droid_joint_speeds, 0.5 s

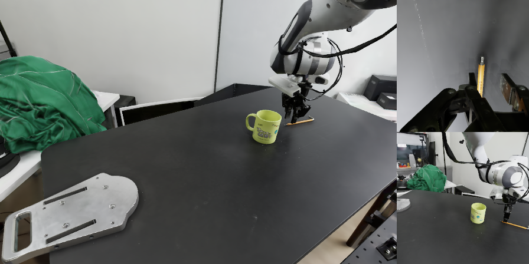R joints -12 53 -24 -89 25 140 58, 592 -375 28, 1 -5 -100, 98 -22 2, 35. Camera 130 381 474, 69 -46 -55, -53 -84 3

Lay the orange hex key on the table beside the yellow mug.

[0.09, -0.26, -0.13, -0.05, -0.08, -0.23, 0.04, 0.00]
